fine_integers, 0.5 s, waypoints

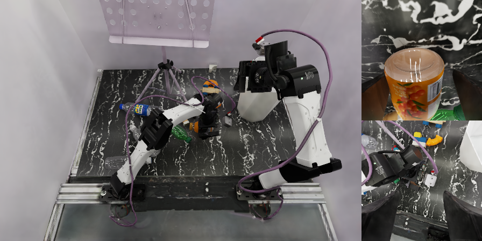R 299 -196 385, 68 25 -69, 17 -97 -18, 66. L 312 -83 21, -8 -31 -95, -99 10 5, 93. Camera -182 25 950, 51 2 -86, 0 -100 -2
29886,-19567,38533,-26894,-1330,-11042,6578,31227,-8340,2096,19230,-21208,2595,9260

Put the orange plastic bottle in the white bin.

29886,-19567,38537,-26896,-1330,-11039,6600,31589,-8734,2363,19290,-21158,2933,9260
